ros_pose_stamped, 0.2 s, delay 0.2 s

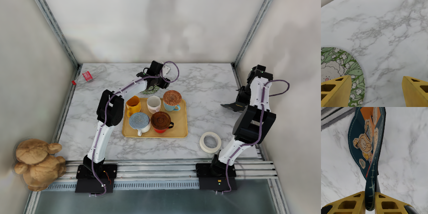R 322 -449 154, 15 -6 -99, -91 39 -16, 8. L 520 -42 104, 58 -38 -72, -58 -81 -4, 53. Camera -189 -13 951, 52 -1 -85, -1 -100 0
right_pose: {position: {x: 0.3222, y: -0.4492, z: 0.1544}, orientation: {x: -0.548, y: 0.833, z: -0.065, w: 0.048}}
right_gripper: {position: 0.0084}
left_pose: {position: {x: 0.5201, y: -0.0416, z: 0.1042}, orientation: {x: 0.879, y: -0.291, z: 0.364, w: 0.097}}
left_gripper: {position: 0.0526}

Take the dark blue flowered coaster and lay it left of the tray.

right_pose: {position: {x: 0.3189, y: -0.3894, z: 0.2286}, orientation: {x: -0.697, y: 0.710, z: -0.082, w: 0.056}}
right_gripper: {position: 0.0000}
left_pose: {position: {x: 0.4726, y: -0.0811, z: 0.1811}, orientation: {x: 0.804, y: -0.349, z: 0.462, w: 0.139}}
left_gripper: {position: 0.0675}
